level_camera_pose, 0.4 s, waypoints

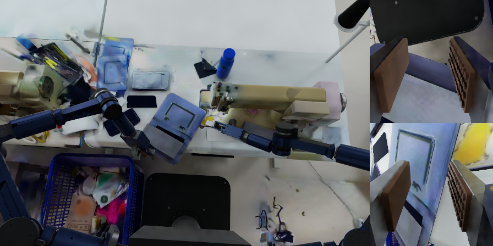R 118 1104 292, -68 59 44, 61 78 -11, 30. L -149 1107 158, 26 91 -31, -90 34 25, 31. Camera 1174, 0 97 26, 100 0 0
R530776323432559544561578489030 L463777289526591469410534525031

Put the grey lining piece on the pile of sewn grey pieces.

R530776323432559544561578489032 L457773315500600500413500549032
